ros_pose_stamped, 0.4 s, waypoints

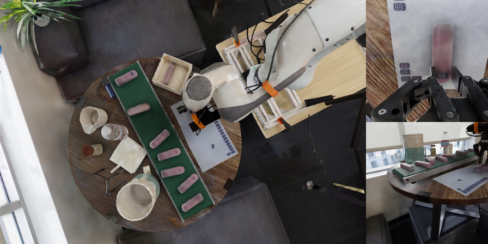R 414 -11 40, 0 0 -100, 100 2 0, 25. Camera 510 96 963, -3 -7 -100, -89 45 0
pose: {position: {x: 0.4135, y: -0.0106, z: 0.0401}, orientation: {x: 0.700, y: 0.715, z: 0.000, w: 0.003}}
gripper: {position: 0.0248}

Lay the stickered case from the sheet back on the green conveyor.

pose: {position: {x: 0.4127, y: 0.0007, z: 0.0316}, orientation: {x: 0.697, y: 0.718, z: -0.002, w: -0.001}}
gripper: {position: 0.0443}
